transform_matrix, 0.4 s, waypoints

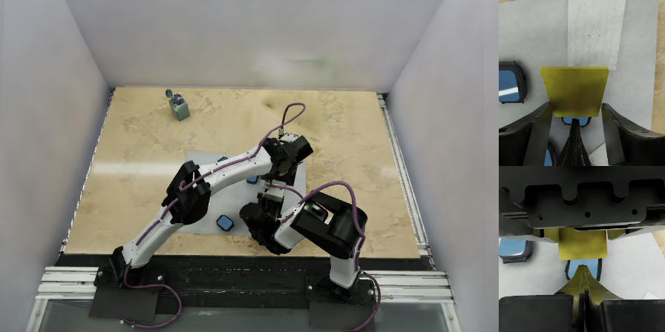R 289 -105 36, 95 -21 -21, -22 -98 0, 0. L 332 -115 54, 43 -8 -90, -18 -98 0, 53. Camera -156 -34 966, 50 1 -86, 6 -100 2
right matrix: 0.206 -0.215 0.955 0.289 -0.050 -0.977 -0.209 -0.105 0.977 -0.005 -0.212 0.036; gripper: 0.000
left matrix: 0.885 -0.176 0.430 0.332 -0.157 -0.984 -0.078 -0.115 0.437 0.002 -0.899 0.054; gripper: 0.053

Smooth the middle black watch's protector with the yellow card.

right matrix: 0.256 -0.187 0.948 0.285 0.019 -0.980 -0.199 -0.109 0.966 0.069 -0.247 0.017
left matrix: 0.889 -0.167 0.427 0.331 -0.153 -0.986 -0.069 -0.116 0.432 -0.004 -0.902 0.046; gripper: 0.013
